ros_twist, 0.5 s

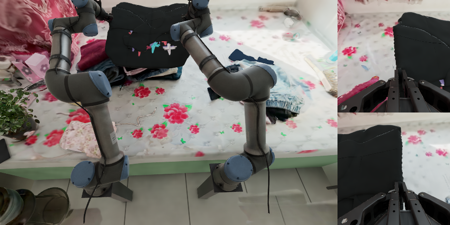R 890 -202 440, 72 3 -69, -1 -100 -5, 9. L 927 333 438, 71 -14 -69, -13 -99 6, 9. Camera -186 -26 992, 55 -2 -84, -4 -100 0

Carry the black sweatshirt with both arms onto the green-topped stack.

right_twist: {linear: {x: 0.021, y: 0.002, z: -0.043}, angular: {x: 0.02, y: 0.05, z: 0.00}}
right_gripper: {position: 0.000}
left_twist: {linear: {x: 0.022, y: 0.001, z: -0.042}, angular: {x: 0.00, y: 0.06, z: 0.00}}
left_gripper: {position: 0.000}
